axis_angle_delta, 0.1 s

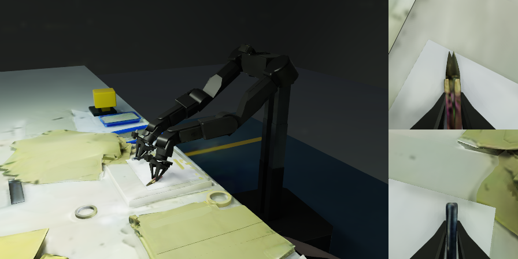R 682 16 59, 60 24 -76, 36 -93 0, 14. L 652 232 45, 38 24 -89, 54 -84 0, 19. Camera 1006 1677 819, -33 -88 -34, -94 35 0

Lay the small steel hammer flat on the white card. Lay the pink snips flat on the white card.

right position: 0.0 0.0 0.0; gripper: 0.0
left position: 0.1 -0.2 0.2; rotation: 0.01 -0.87 0.49 0.2; gripper: 0.6
